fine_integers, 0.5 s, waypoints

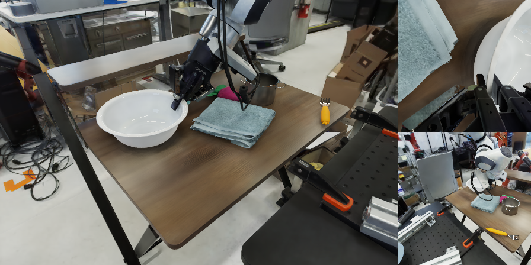R 669 170 56, 11 60 -80, 14 78 61, 11. Camera 212 476 374, 62 -51 -59, -64 -77 -1
66891,17001,5623,2657,29094,9827,1131

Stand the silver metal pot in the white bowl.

66667,16960,5553,2565,29202,9833,3830
